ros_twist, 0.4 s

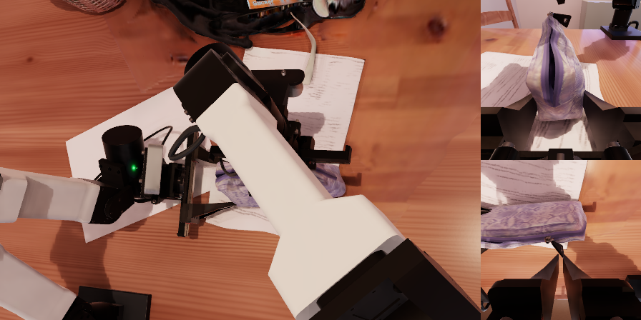R 235 -46 129, -21 4 -98, -5 -100 -3, 5. L 234 80 32, 0 -97 -26, -100 0 1, 53. Camera 150 -250 744, 16 41 -90, 7 -91 -40

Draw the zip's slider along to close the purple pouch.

right_twist: {linear: {x: 0.008, y: -0.009, z: -0.003}, angular: {x: -0.01, y: 0.06, z: -1.19}}
right_gripper: {position: 0.003}
left_twist: {linear: {x: 0.000, y: 0.000, z: 0.000}, angular: {x: 0.00, y: 0.00, z: 0.00}}
left_gripper: {position: 0.012}
